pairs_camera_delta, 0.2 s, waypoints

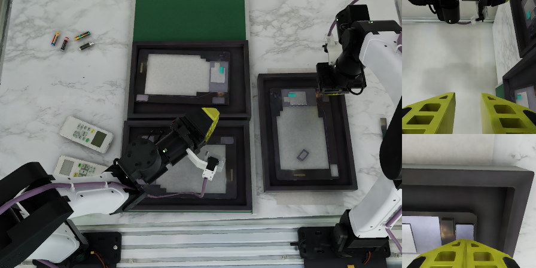R 317 -107 874, 2 28 96, 100 -4 -1, 0. L 28 -40 738, 76 -61 20, 0 32 95, 20. Camera 856, -3 -30 -95

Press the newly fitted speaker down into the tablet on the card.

R: position x=-1 y=+3 z=+4 rotation rx=+0.6 ry=+0.1 rz=+0.4 | L: position x=+0 y=+0 z=+0 rotation rx=+0.1 ry=-0.1 rz=+0.0 grip=+1
